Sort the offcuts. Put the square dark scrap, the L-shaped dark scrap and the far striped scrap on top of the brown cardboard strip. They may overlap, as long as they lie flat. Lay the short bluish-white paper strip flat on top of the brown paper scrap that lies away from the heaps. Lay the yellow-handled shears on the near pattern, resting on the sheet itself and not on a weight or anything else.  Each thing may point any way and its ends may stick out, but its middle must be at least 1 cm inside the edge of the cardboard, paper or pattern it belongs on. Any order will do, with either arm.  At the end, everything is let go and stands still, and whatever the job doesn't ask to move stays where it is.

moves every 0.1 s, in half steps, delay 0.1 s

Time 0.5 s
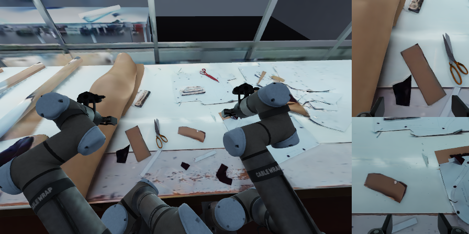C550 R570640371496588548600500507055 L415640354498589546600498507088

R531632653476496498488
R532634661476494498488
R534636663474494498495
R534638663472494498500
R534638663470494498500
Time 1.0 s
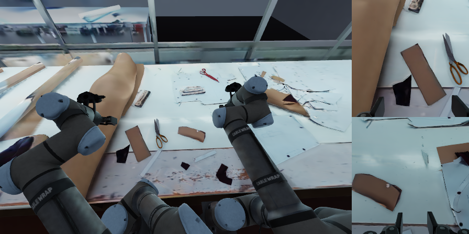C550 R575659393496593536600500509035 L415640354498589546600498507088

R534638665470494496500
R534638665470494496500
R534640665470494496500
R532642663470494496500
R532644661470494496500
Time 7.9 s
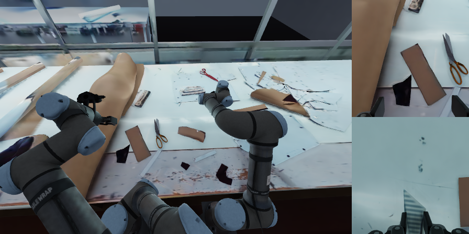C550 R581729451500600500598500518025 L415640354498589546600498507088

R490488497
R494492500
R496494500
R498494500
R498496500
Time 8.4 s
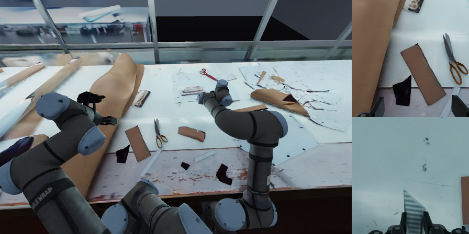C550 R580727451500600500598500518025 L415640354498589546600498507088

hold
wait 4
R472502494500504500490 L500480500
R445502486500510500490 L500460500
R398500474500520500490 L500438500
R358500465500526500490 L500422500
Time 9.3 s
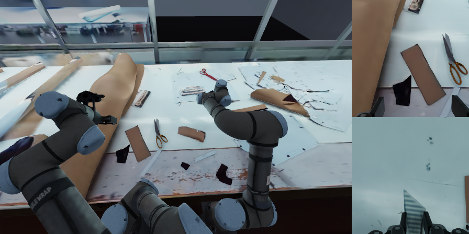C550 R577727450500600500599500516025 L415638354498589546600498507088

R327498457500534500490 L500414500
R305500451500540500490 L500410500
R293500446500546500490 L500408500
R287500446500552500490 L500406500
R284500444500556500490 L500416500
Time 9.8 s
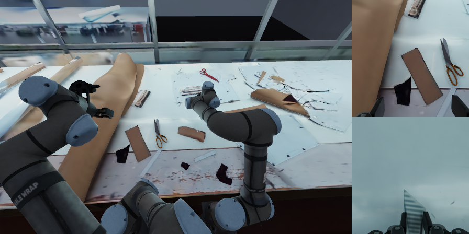C550 R551727444500600500600500498025 L415626354498589546600498507088

R284498444500560500490 L500426500
R284498444500562500490 L500448500
R284498444500564500490 L500466500
R282500444500564500490 L500482500
R282500444500564500490 L500490500
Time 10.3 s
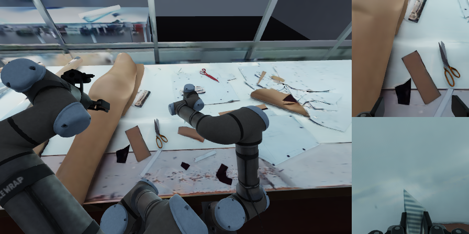C550 R519727435500600500595499468025 L415616354498589546600498507088

R282500444500562500490
R282500444500562500490
R282504444500558500490
R282504444500556500490 L500504500
R282504444500552500490 L500504500
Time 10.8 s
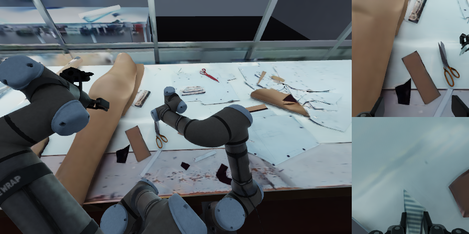C550 R483726426500600500578500437025 L415615354498589546600498507088

R282504444500548500490 L500504500
R282504444500542500490
R282504444500536500490
R282504444500526500490
R282504444500518500490
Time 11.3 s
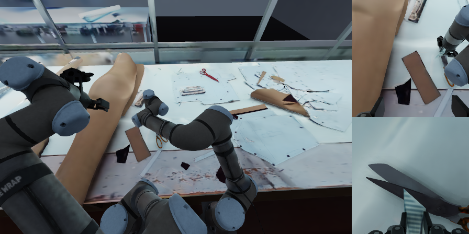C550 R450726418500600500561500421025 L415615354498589546600498507088

R293520446500510500490
R307536449
R354558461
R398574472
R439572483
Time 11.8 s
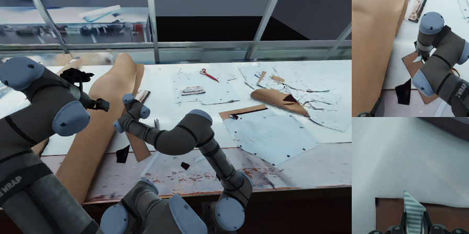C550 R423731411500600500558500418025 L415615354498589546600498507088

R467566491
R482546497
R490532499
R496520500
R498512500
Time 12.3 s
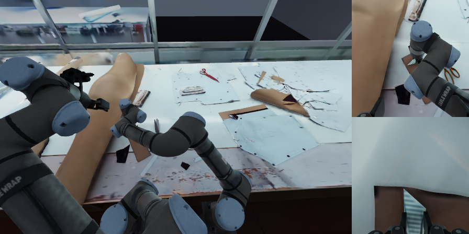C550 R419738410500600500558500418025 L415615354498589546600498507088

R500508500
R500508500
R500506500
R500506500
hold
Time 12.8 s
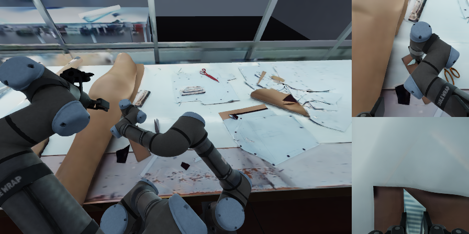C550 R418739410500600500558500418025 L415615354498589546600498507088

hold
hold
hold
hold
R500498500500500500515
R500498500500500500515
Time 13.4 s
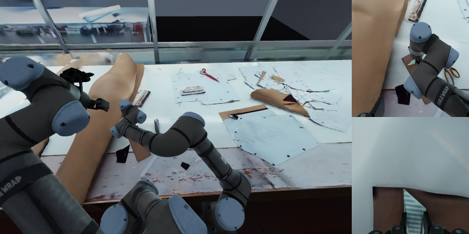C550 R418739410500600500558500418025 L415615354498589546600498507088

R500478500500500500515
R500458500500498500515
R526422500500476500515
R550390502500454500500
R604398504500422500500
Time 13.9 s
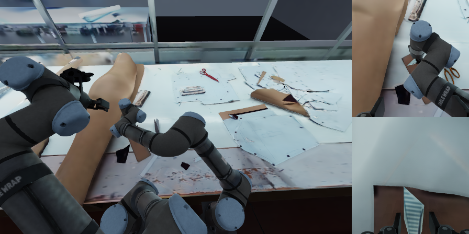C550 R419734410500600500562500421040 L415615354498589546600498507088

R652420503500394500500
R684446504500372500518
R700468503500356502518
R690482502500354502518
R676490501500356502518
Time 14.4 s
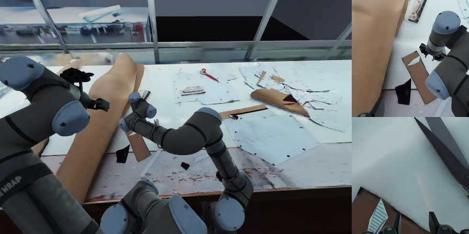C550 R440725410501600500593499463045 L415615354498589546600498507088

R642494501500380502508
R612496500500404500500
R574496502500436500500
R544496501500462500500
R524496502500480500500
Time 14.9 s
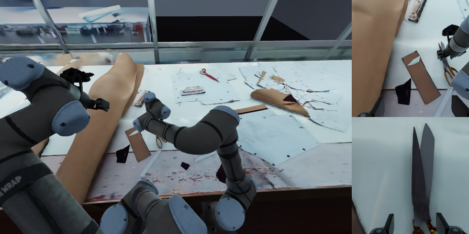C550 R461724410501600500598500521058 L415615354498589546600498507088

R512496501500490500500
R508496501
R504496500
R504496500
hold
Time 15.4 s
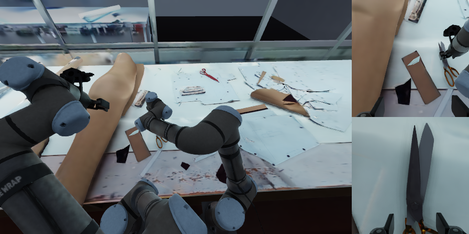C550 R463724410501600500596500528058 L415615354498589546600498507088

hold
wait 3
R500522498
R502542494
R502560494
R503576492
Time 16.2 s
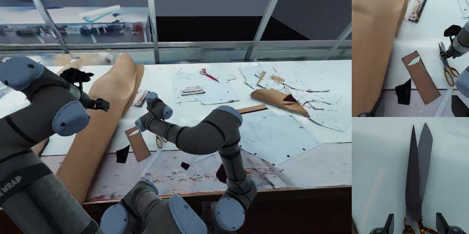C550 R463725410500600500596500527058 L415615354498589546600498507088

R502574494
R500570494500502500500
R500560496
R500552496
R498542498
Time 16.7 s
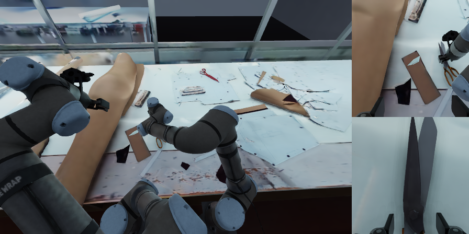C550 R464735410500600500596500527058 L415615354498589546600498507088

R498536498
R498526498
R498518498
R498512498
R498510500
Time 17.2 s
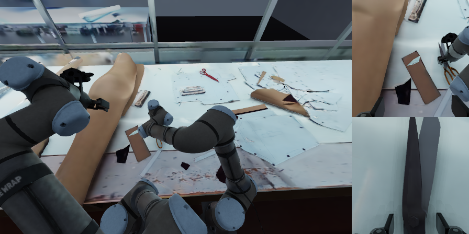C550 R464739409500600500596500526058 L415615354498589546600498507088

R498506500
R498504500
hold
hold
hold
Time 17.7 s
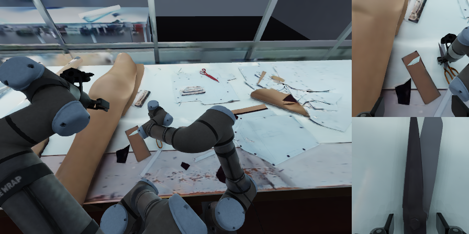C550 R464740409501600500596500526058 L415615354498589546600498507088

hold
hold
R500498500500500500460
R500498500500500500460
R502498500500500500460
hold
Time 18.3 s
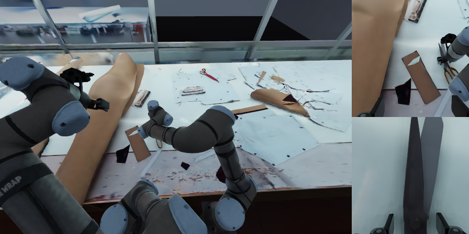C550 R464740409501600500596500527052 L415615354498589546600498507088

R502480500500500500460
R502460500500500500467
R512428501500500500468
R522400502502500502468
R534408501
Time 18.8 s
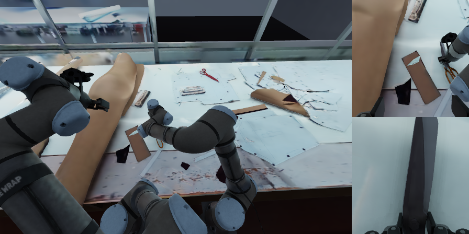C550 R464736409501600499596499527032 L415615354498589546600498507088

R544422499
R536448501
R528472498
R518484499
R510492499
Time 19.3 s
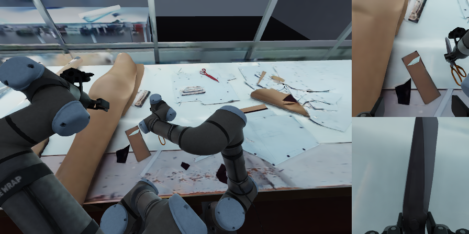C550 R469726409500600500596500527032 L415615354498589546600498507088

R506496500
R504498500
hold
hold
hold
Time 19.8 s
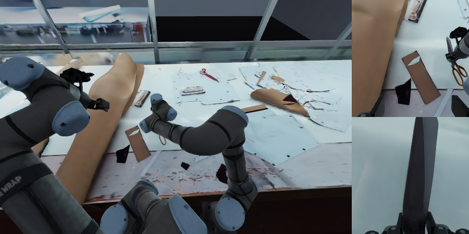C550 R470725409500600500596500527032 L415615354498589546600498507088

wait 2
R528500498
R558500498
R611500496
R653500493
R687500492
R709500490
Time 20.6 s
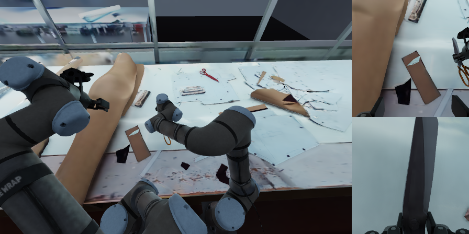C550 R484725409500600500596500527032 L415615354498589546600498507088

R721500488
R727500489
R730500487
R732500487
R732500487
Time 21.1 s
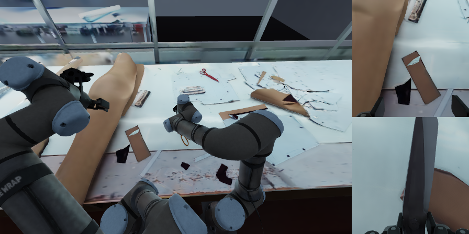C550 R518725407500600500596500527032 L415615354498589546600498507088

R732500487
R732500487
R732502487
R732502487
R731502489
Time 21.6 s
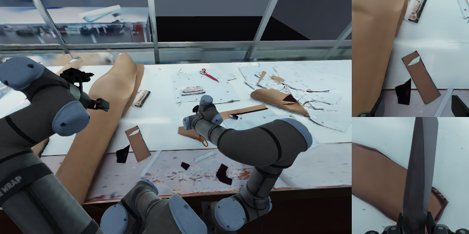C550 R549725406500600500596500527032 L415615354498589546600498507088

R731500489
R731500489
R734500487
R733500489
R734502487
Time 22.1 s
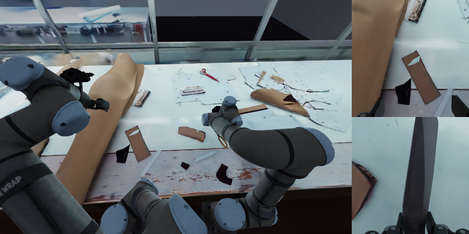C550 R584725405500600500596500527032 L415615354498589546600498507088

R734502487
R734504487
R733504489
R733504489
R733504489
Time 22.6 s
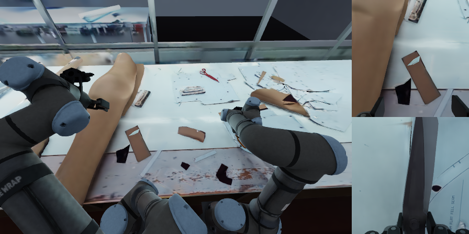C550 R619725403500600500596500527032 L415615354498589546600498507088

R733504489
R734504487
R719522488
R707538489
R657562492
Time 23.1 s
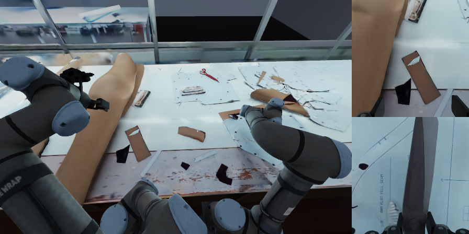C550 R654725402500600500596500527032 L415615354498589546600498507088

R611578492
R567576495
R536570499
R518550499
R508534501
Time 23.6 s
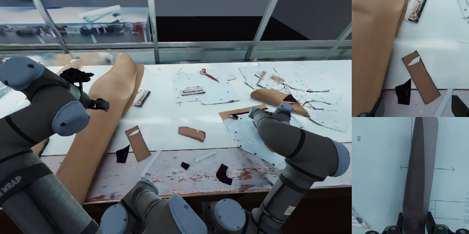C550 R670736401500600500596500527032 L415615354498589546600498507088

R504520500
R502514500
R500508498
R500504498
hold
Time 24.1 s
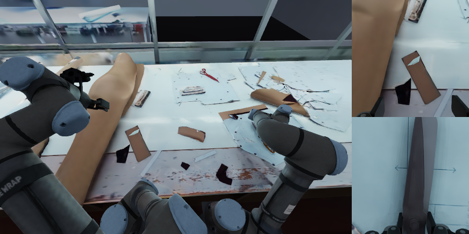C550 R671738401500600500596500527032 L415615354498589546600498507088

hold
hold
hold
R500496500500500500514 L520514501498504500460
R500496500500500500513 L542528501496510500460
R500478502500500500513 L582556504494516500460
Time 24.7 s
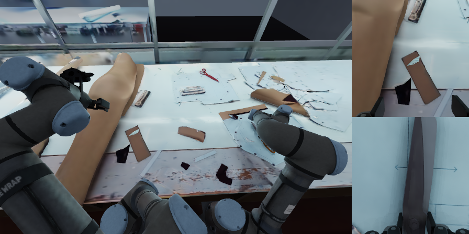C550 R671739401500600500596500527032 L415615354498589546600498507088

R500458502500500500513 L616578505492522499490
R502414500500500498513 L648600505488528501460
R502376498 L668612507486534501474
R501340486 L680620505484538503488
R502312476 L686624504484542503489
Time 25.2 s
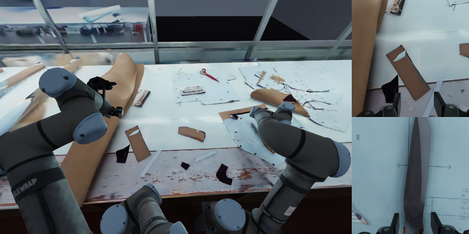C550 R671730400500600499596500527045 L433627355504591541600498495046

R501300454 L688626504484546505493
R503294436 L690628504482550505500
R503298412 L690630504481552507500
R504304394 L690630504479554508500
R503316380 L690630502479556508500
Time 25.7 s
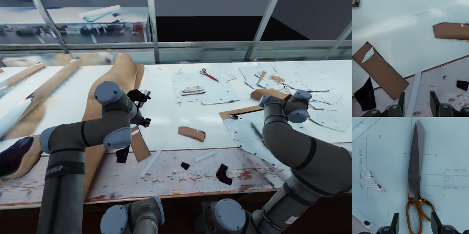C550 R671701393500600499596500527045 L461646357511594531596499471037

R504326372 L690630502479556510500
R503348380 L692630502481558513500
R504366390 L692630502481558513500
R503394412 L690630502483558515500
R503418432 L690630502483556515500
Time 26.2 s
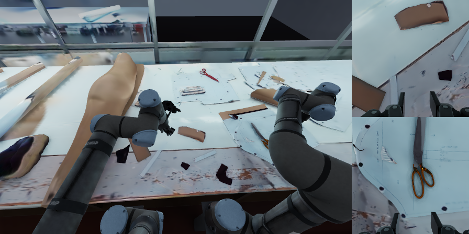C550 R672677375500600499596500527045 L490665358513598518583499444037

R501446454 L690628504485556515500
R502466474 L690628504487554515500
R501482486 L690628504487552515500
R500490494 L688630504489548515500
R502494498 L686634506491544515500
